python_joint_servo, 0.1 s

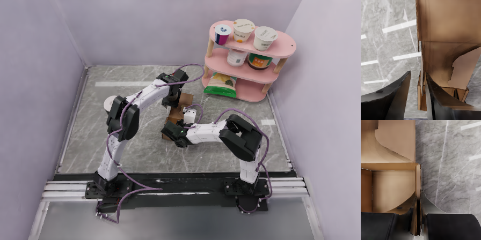R joints 58 110 60 -21 49 64, 283 -42 37, 76 -19 -62, -24 -97 1, 6. L joints -38 129 112 -56 -14 -20, 402 37 91, 38 1 -93, -23 -97 -11, 29. Camera -187 17 949, 51 -3 -86, -2 -100 3
right.servo_j([1.017, 1.912, 1.051, -0.366, 0.847, 1.109])
right.gripper.move(0.006)
left.servo_j([-0.662, 2.248, 1.961, -0.974, -0.249, -0.352])
left.gripper.move(0.029)

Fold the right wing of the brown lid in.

right.servo_j([1.020, 1.913, 1.056, -0.373, 0.847, 1.113])
right.gripper.move(0.000)
left.servo_j([-0.661, 2.241, 1.967, -0.958, -0.231, -0.349])
left.gripper.move(0.028)
